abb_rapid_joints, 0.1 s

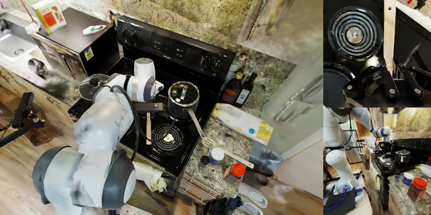R joints 5 6 1 -115 -2 111 -12, 522 50 158, -18 -7 -98, -37 93 0, 20. Camera 73 -178 990, 53 19 -82, 32 -95 -1
MoveAbsJ [5.3,6.3,1.4,-115.4,-2.5,111.3,-12.5], vmax, fine, tool0;
g_MoveTo 20.2;

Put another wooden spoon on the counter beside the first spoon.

MoveAbsJ [2.2,1.6,-1.1,-118.4,-4.8,109.8,-22.1], vmax, fine, tool0;
g_MoveTo 0.4;
